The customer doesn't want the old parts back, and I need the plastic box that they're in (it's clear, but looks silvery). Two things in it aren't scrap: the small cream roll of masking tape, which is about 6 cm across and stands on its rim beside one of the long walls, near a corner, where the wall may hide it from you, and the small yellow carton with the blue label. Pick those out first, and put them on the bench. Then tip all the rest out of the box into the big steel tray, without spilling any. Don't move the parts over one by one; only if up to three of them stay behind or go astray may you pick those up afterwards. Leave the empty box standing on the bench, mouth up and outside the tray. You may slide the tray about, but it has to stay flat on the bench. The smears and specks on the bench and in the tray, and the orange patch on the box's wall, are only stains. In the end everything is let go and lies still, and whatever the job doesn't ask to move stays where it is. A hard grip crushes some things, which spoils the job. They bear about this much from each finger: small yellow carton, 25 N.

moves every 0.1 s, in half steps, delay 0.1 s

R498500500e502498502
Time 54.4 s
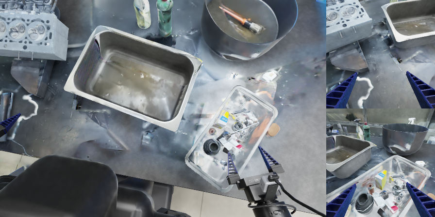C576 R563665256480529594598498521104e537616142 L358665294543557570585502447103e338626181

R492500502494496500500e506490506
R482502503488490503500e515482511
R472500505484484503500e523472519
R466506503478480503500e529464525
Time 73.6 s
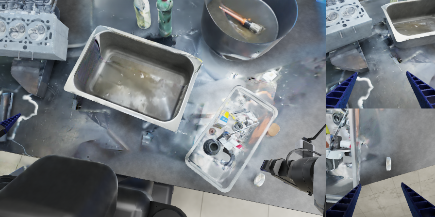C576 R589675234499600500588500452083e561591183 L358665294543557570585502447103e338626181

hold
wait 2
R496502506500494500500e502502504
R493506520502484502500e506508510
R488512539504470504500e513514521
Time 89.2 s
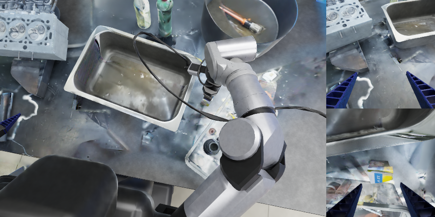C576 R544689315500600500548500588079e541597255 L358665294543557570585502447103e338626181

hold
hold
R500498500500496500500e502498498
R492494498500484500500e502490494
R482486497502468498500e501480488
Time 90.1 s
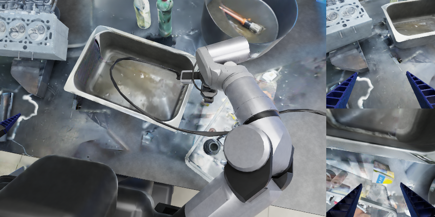C576 R538684313502600502509498600079e541591251 L358665294543557570585502447103e338626181

R449470470504418494500e502456462
R442472464504414494500e502458460
R446474460504414492500e502462458
R446478456504418490500e502466460
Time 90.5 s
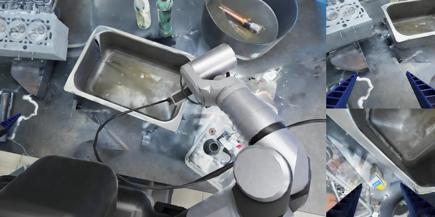C576 R528678307504600507450496587079e542582243 L358665294543557570585502447103e338626181

R450482456502424492500e504472462
R454486456502432492500e504476466
R462490462504446494500e505482470
R471494469502458496500e503486476
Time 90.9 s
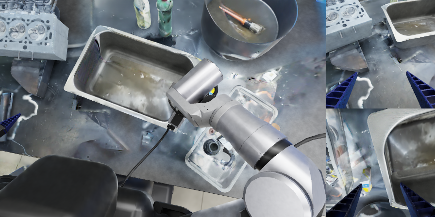C576 R518675299506599511413499550079e543577236 L358665294543557570585502447103e338626181

R485498483500476496500e501492488
R496498494500490498500e500496496
hold
hold
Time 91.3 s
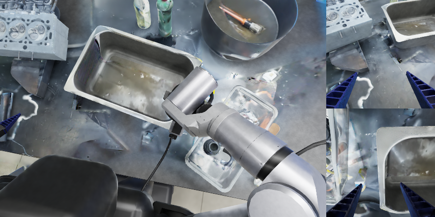C576 R515674296506599512407501536079e543575233 L358665294543557570585502447103e338626181

hold
hold
R500512500502500500496
R500524502
R500520498
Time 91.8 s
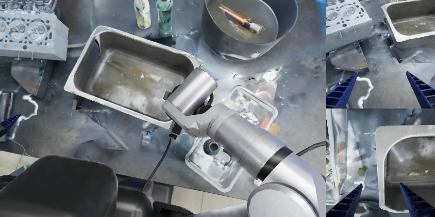C576 R515675296505599514407500536077e543575233 L358665294543557570585502447103e338626181

R500520498498500500490
R500524502498500500490
R504528500498500498494
R502524502
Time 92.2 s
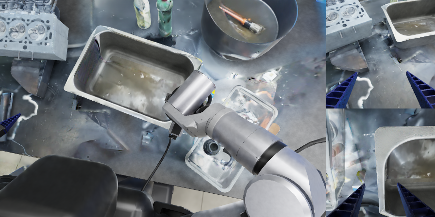C576 R515680296505599513407500536067e543576235 L358665294543557570585502447103e338626181

R502520500
R502518500500500500491
R502518500500500500491
R500518498500500500494
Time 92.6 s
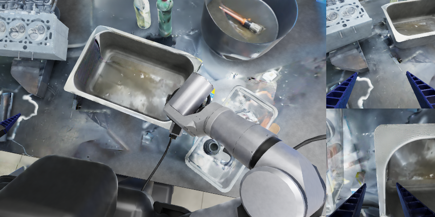C576 R515683297505599513407500536061e542577237 L358665294543557570585502447103e338626181

R500516498
R500514498
R502514500
R502512500
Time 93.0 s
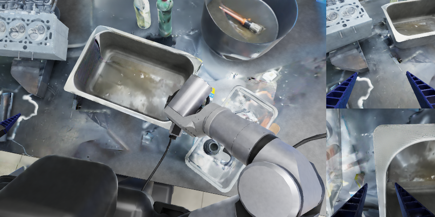C576 R515686297505599514407500536058e542578238 L358665294543557570585502447103e338626181

R502512500
R500510500
R500508500
R500506500498500500495
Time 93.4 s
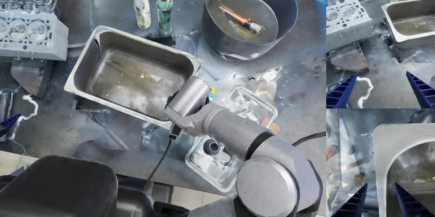C576 R515688297505599513407500536058e541578239 L358665294543557570585502447103e338626181

R502508500498500500495
R500508502
R500506502
R500506502
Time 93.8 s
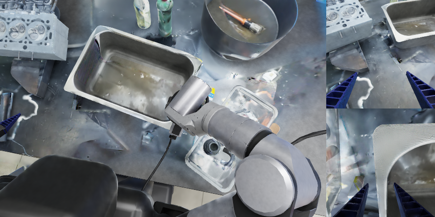C576 R515689297505599512407500536053e541579240 L358665294543557570585502447103e338626181

R500508502
R502508500
R502508500
R500508500
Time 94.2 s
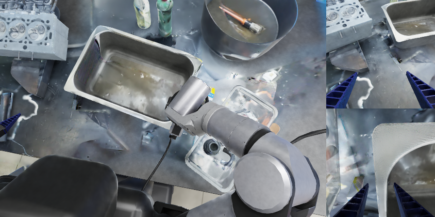C576 R515690297505599513407500536053e541579241 L358665294543557570585502447103e338626181

R500508500
R502506500
R502504500500500498460
R500502500500500498460
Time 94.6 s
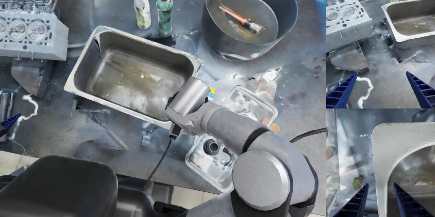C576 R515691297505599513407500537047e541579241 L358665294543557570585502447103e338626181

R500502500500498500460
R502500498500498500479
R502500498500500500479
R502500498500500498479
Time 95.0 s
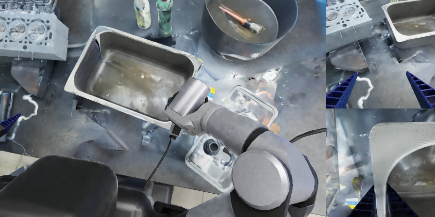C576 R515692297505599513407500536022e541579241 L358665294543557570585502447103e338626181

R502500500
hold
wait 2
R505500512500496500490
R509500524500492500490
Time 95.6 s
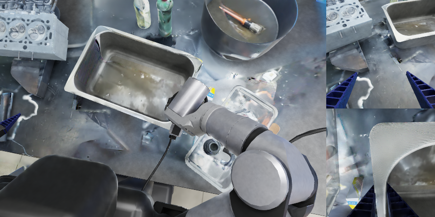C576 R516692297506599513407501536022e540580242 L358665294543557570585502447103e338626181

R507500526500494500490
R505500526500494500490
R505500528500492502490
R507500530500492502490
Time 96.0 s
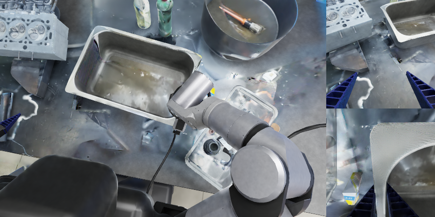C576 R518692302505599513405501530022e541581243 L358665294543557570585502447103e338626181

R507500530502494502490
R505500530502494500490
R505500528500494500490
R505500526500494502490
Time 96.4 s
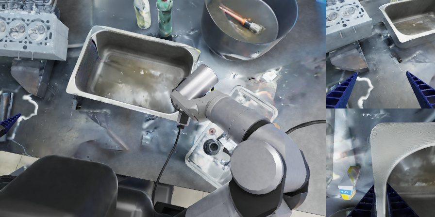C576 R519692308504599513403501525022e541584245 L358665294543557570585502447103e338626181

R505500522500494502490
R503500520502494500490
R503500520
R503500518500496500490
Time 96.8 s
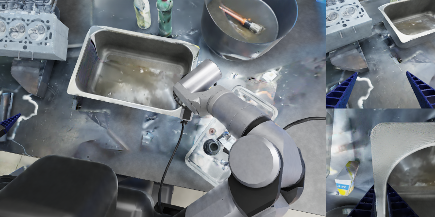C576 R521692311504599513402501521022e541586247 L358665294543557570585502447103e338626181

R503500516500496502490
R503500514
R501500512
R501500512500498500490
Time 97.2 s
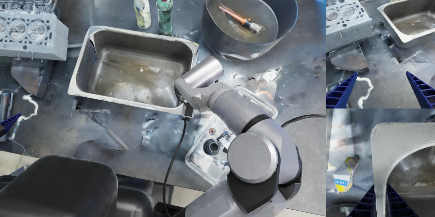C576 R521692314503599513402501518022e541587248 L358665294543557570585502447103e338626181

R501500512
R500500510502496500490
R500500508
R500500510
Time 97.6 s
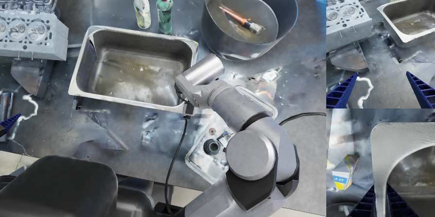C576 R522692316504599513401501516022e541588249 L358665294543557570585502447103e338626181

R500500510500498502490
R500500508
R500500508
R498500508500498500490
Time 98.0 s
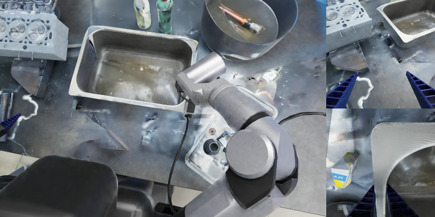C576 R522692317503599513401501515022e541589250 L358665294543557570585502447103e338626181

R500500508
R500500508
R500500508502498502490
R500500508
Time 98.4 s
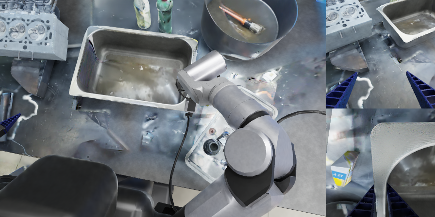C576 R523692318503599513401501514022e541590250 L358665294543557570585502447103e338626181

R500500508500498502490
R500500508
R498500506
R496500504
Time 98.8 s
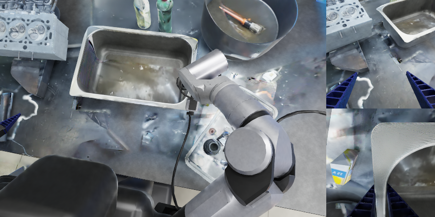C576 R523692319502599513401501513022e541590251 L358665294543557570585502447103e338626181

R496500502
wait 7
R498500500502500500529
R500500500500500500529
R502500498500500500524
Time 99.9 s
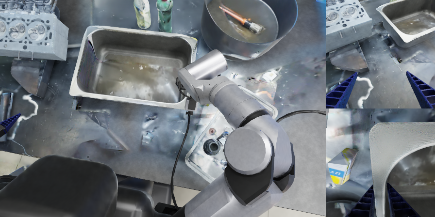C576 R522692320502599514401500513035e541590251 L358665294543557570585502447103e338626181

R504498502500500498506
hold
hold
hold
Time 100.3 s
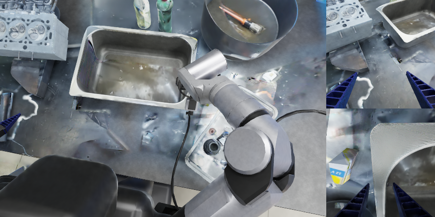C576 R523692320502599514401501513050e541590251 L358665294543557570585502447103e338626181

R500488496
R500478492
R500474492
R500474492
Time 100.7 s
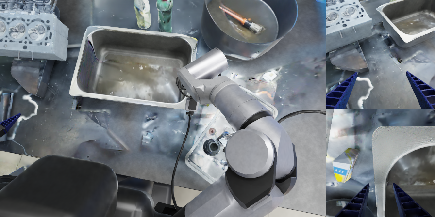C576 R523689319503599514401501512050e541589249 L358665294543557570585502447103e338626181

R498472492
R496470492
R496470492
R498472492
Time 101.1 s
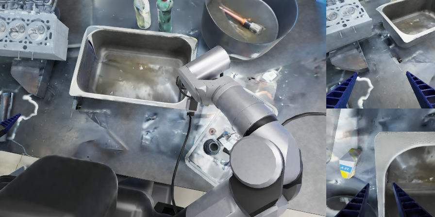C576 R523684317503599513401501513050e542586247 L358665294543557570585502447103e338626181

R498472492
R498470492
R496470494
R496470494
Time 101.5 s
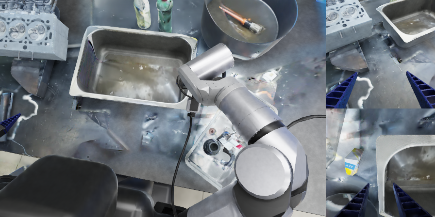C576 R523678315503599513401501513050e543584244 L358665294543557570585502447103e338626181

R498472492
R498482496
R498494498
hold
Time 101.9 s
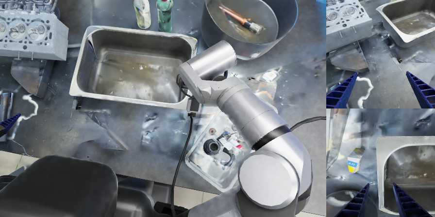C576 R522674314503599513401501513050e543582242 L358665294543557570585502447103e338626181

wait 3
R495502488498494498500e500498498
R486514455488482493500e492490498
R482526409473466485500e482480497
R484534365461452478500e470470497
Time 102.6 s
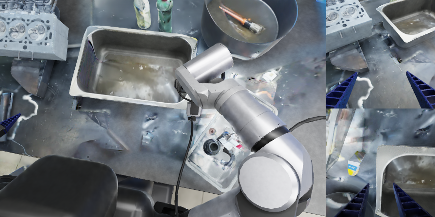C576 R520676308505600508400505503050e542581242 L358665294543557570585502447103e338626181

R499532332453442474500e464464492
R520520307445440472500e459460488
R541504296439442471500e457460484
R555484299439446473500e457462482
